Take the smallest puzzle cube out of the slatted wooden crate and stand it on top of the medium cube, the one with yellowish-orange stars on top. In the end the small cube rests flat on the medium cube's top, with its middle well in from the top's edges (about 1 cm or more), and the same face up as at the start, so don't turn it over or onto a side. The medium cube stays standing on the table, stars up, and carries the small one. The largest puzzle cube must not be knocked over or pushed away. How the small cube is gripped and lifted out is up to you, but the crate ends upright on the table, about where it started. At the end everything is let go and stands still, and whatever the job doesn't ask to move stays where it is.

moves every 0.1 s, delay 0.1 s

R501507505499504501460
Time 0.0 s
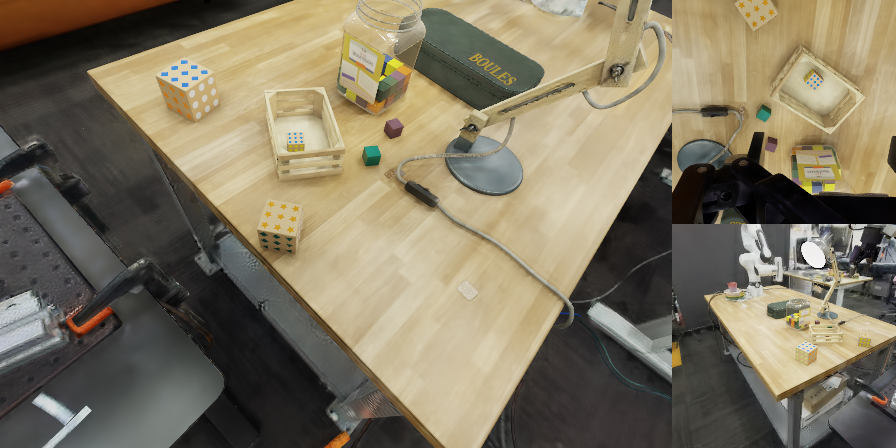C557 R490525338508599514426496567088e393420264

R502513510499507501460
R503527521498512502464
R506539531498516502475
R508554539497519503485
R510565543497521504495
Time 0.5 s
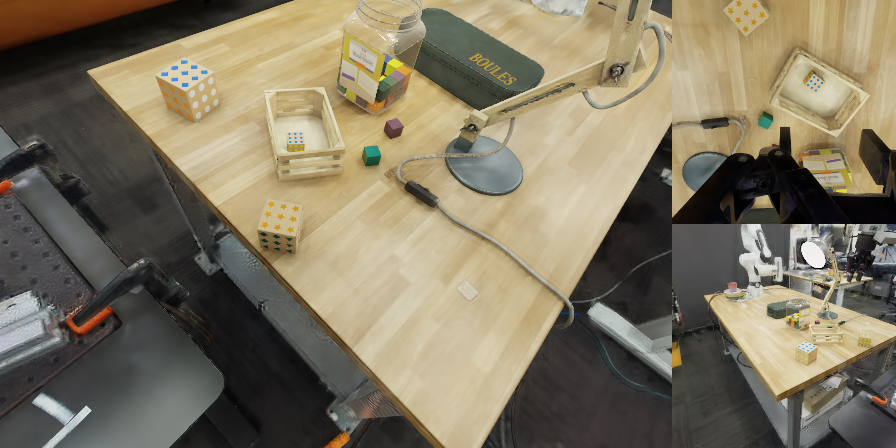C557 R489532342507599511434496575051e398419269

R512572542497522504500
R514576539497523504500
R514579533497524504500
R513581528497524504500
R512578522497523504500
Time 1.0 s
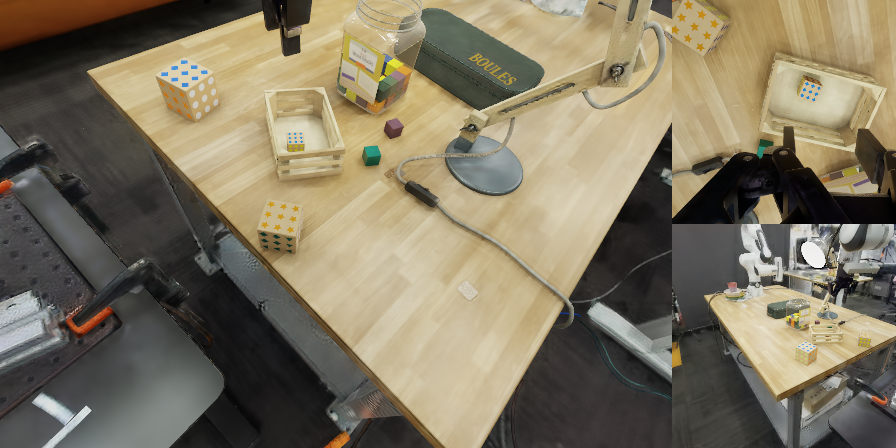C557 R490558353505600505456498590048e414422290

R510575518497522504500
R510564514498520503500
R509555512499519503500
R508540511500514502500
R508529510500510501500
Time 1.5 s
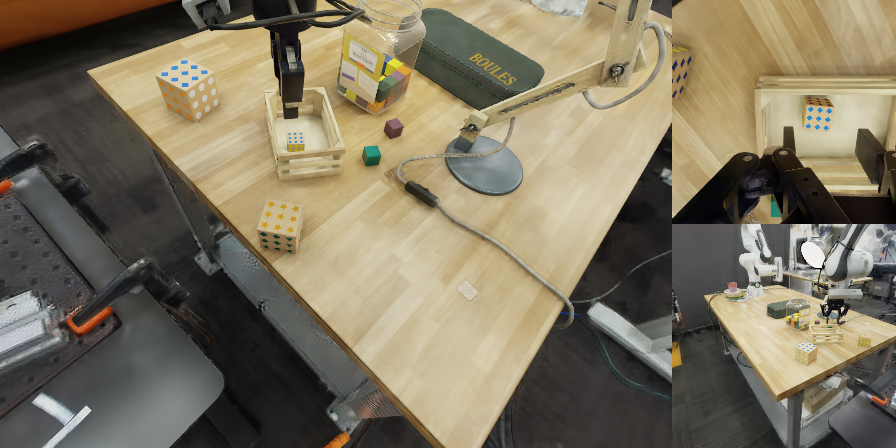C557 R491584356500600500479501598048e428432308

R507516509501507500500
R506507508501505500500
R504501507501503499500
R503499507
R503499506
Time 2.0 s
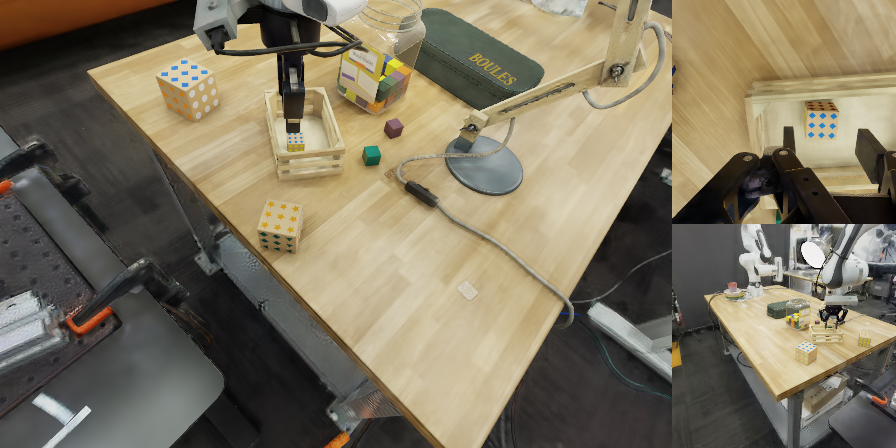C557 R492590357499600498485501599048e432437313

R503499505
R503499504
R502500502
hold
hold
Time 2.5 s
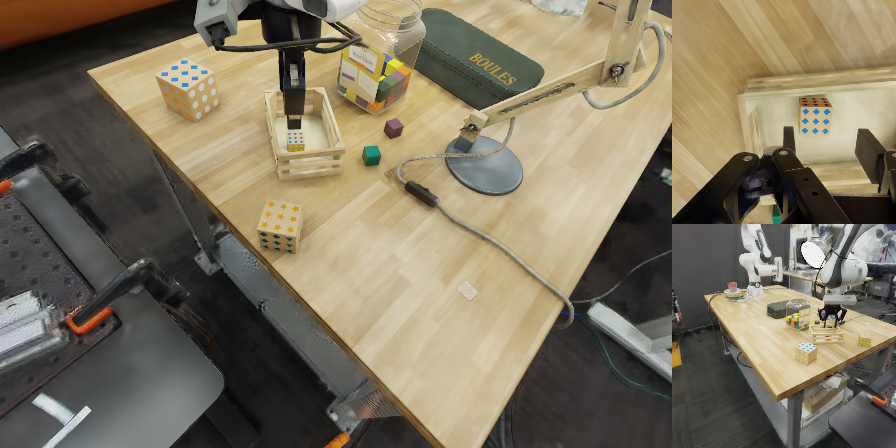C557 R492589359500600499487501599048e432437313

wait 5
R502507500
R503515500
R504526500501499501500
R503534500
R502535501
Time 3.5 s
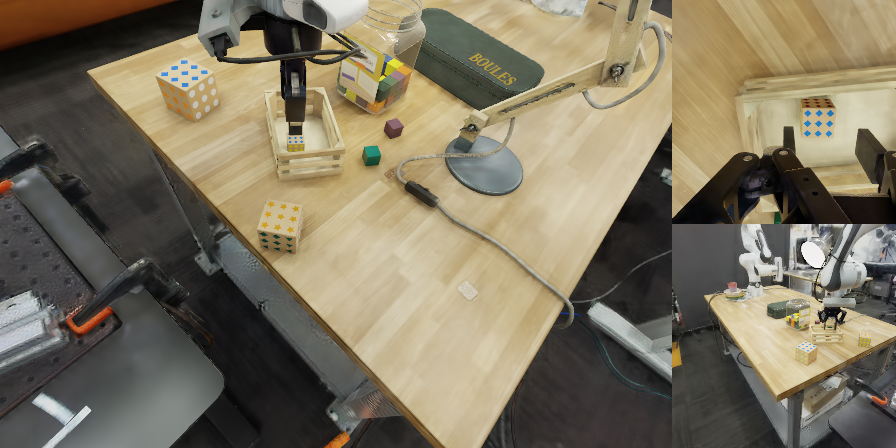C557 R493593358501600499488501599048e433439315

R502533502
R502526503
R502519503
R501511503
R501504503
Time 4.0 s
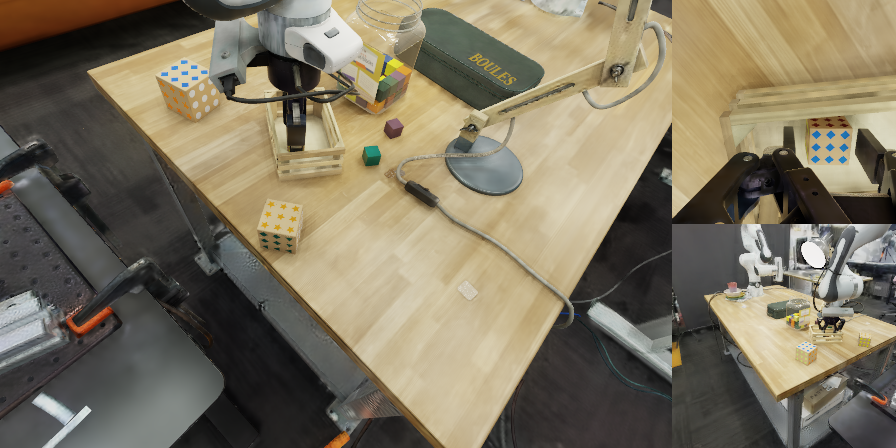C557 R493604358500600499488501599048e438446320

R500501503501497501500
R500499502501497501500
R499499502
hold
hold
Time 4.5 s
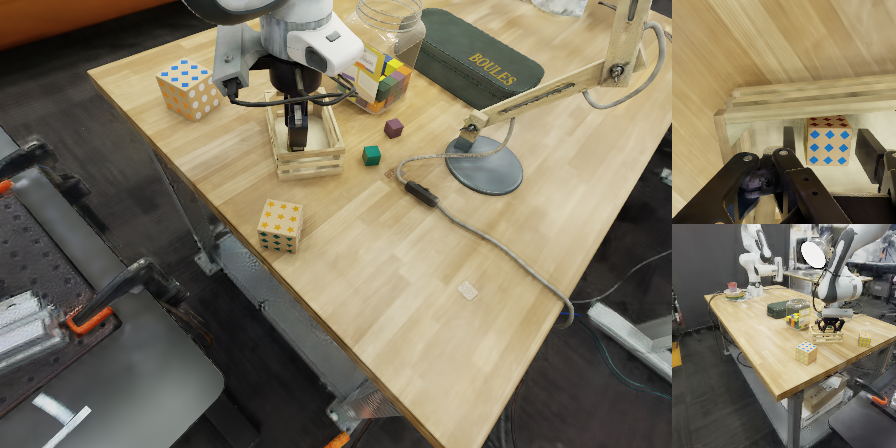C557 R494605359500600499487501599048e439447320

hold
hold
hold
hold
hold
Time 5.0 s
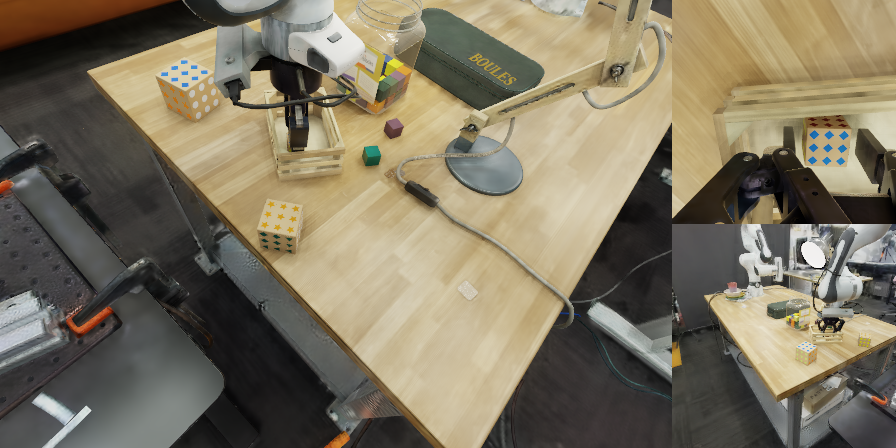C557 R494605359500600500485500599048e440447320

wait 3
R499499499500500500460
R499499499500500500460
R499499499500500500460
R499499499500500500467
R499499499500500500471
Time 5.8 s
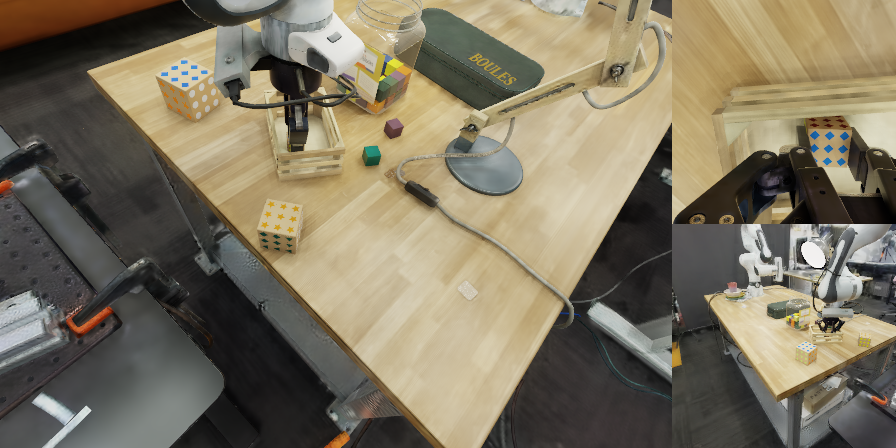C557 R494605359500600500485500599030e440447320

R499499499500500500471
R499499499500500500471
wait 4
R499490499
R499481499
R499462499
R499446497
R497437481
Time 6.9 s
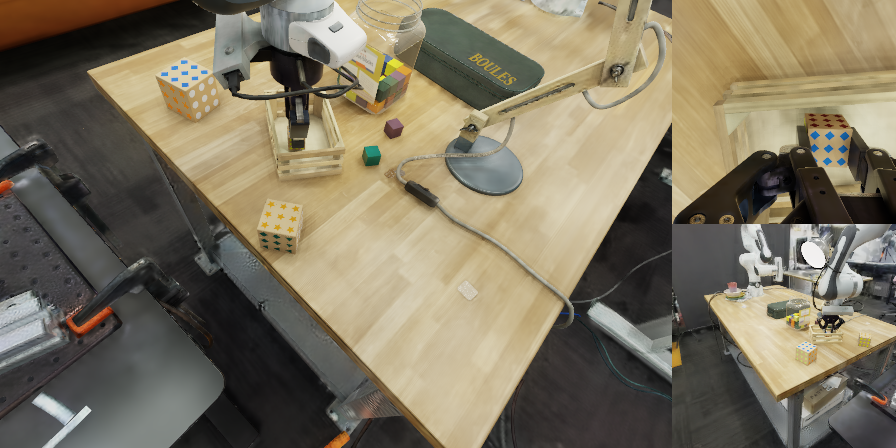C557 R494600360500600501485499599027e438444317

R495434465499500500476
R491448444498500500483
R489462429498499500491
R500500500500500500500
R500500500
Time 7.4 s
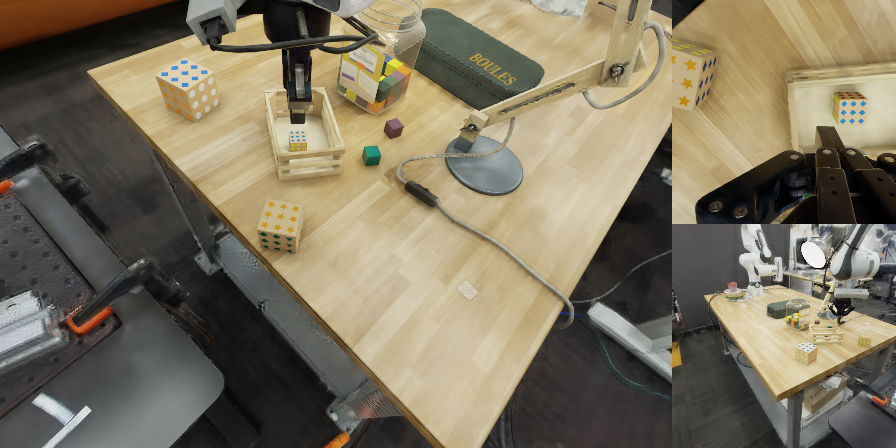C557 R495582347500600501486499599000e429431305

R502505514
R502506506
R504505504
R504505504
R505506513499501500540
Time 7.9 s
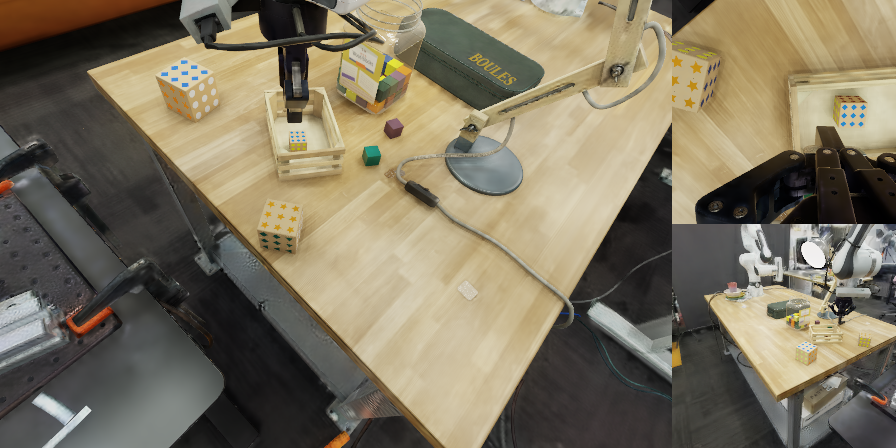C557 R494581348500600502485498599000e428431304

R506507523499501500540
R507519535498501500540
R507530544498500500534
R506538536497500500525
R506541525497500500515
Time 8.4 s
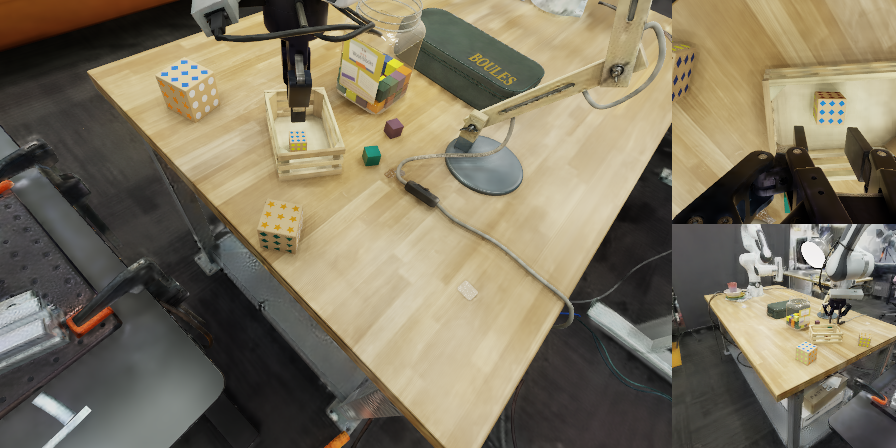C557 R494584356500600501484499599038e430433309

R508539514498501500505
R510534509
R510533508
R509534507
R508533507
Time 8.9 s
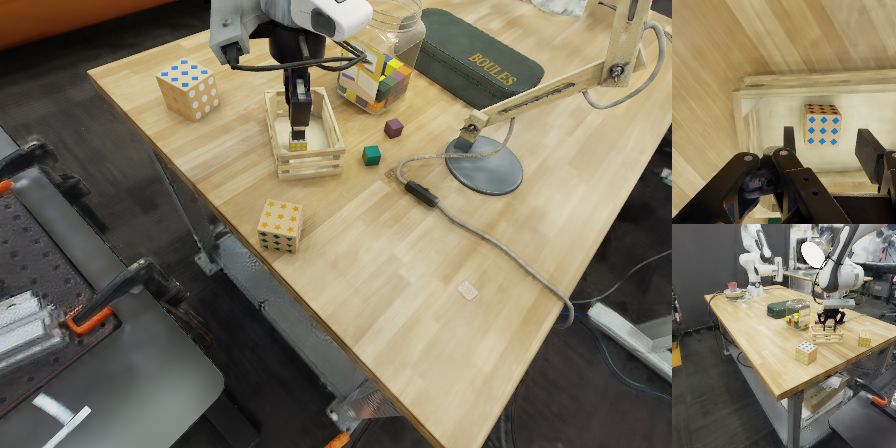C557 R494596359499600498483502599048e435441317

R508531507
R508526507
R508521507
R508515507
R508510506
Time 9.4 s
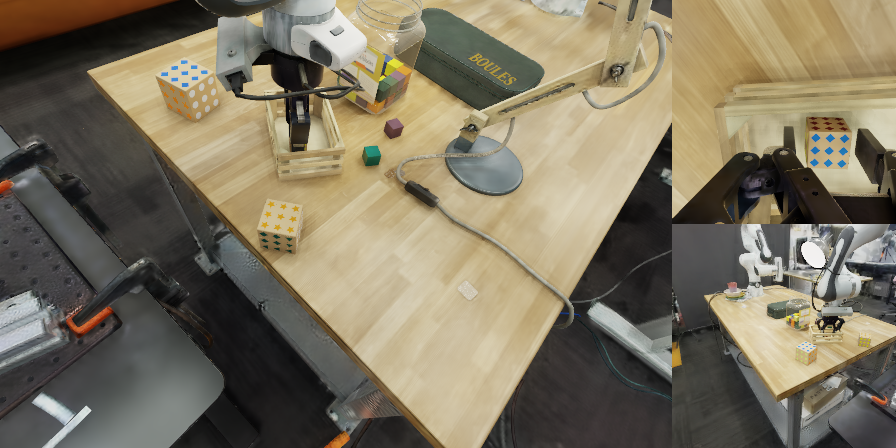C557 R494604359499600497484502599048e439446320

R508507506
R507505506
R507505506
R506505505
R505505504
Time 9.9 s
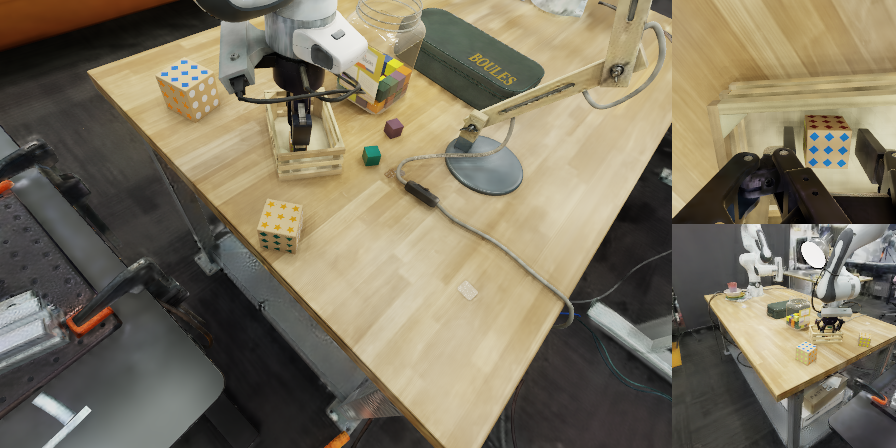C557 R495605360499600498484502599048e439448321

R504504502
R502503501
hold
hold
hold
